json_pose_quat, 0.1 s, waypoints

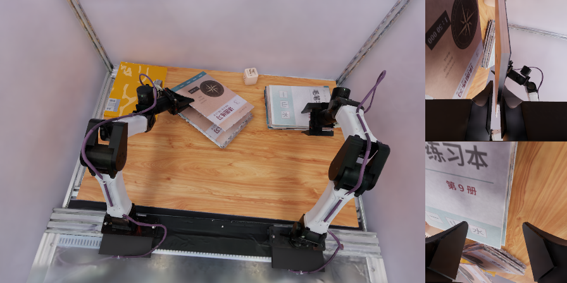R 464 -362 74, 33 2 -94, -94 -5 -33, 82. L 485 132 136, 64 -72 -27, 24 -14 96, 5. Camera -42 17 921, 41 1 -91, 7 -100 2
{"right": {"position": [0.464, -0.362, 0.074], "rotation": [0.124, -0.714, 0.679, -0.116], "gripper": 0.082}, "left": {"position": [0.485, 0.132, 0.136], "rotation": [0.574, 0.732, 0.314, 0.190], "gripper": 0.005}}

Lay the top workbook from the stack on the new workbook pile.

{"right": {"position": [0.465, -0.364, 0.040], "rotation": [0.123, -0.717, 0.676, -0.117], "gripper": 0.083}, "left": {"position": [0.483, 0.132, 0.090], "rotation": [0.553, 0.747, 0.320, 0.183], "gripper": 0.000}}
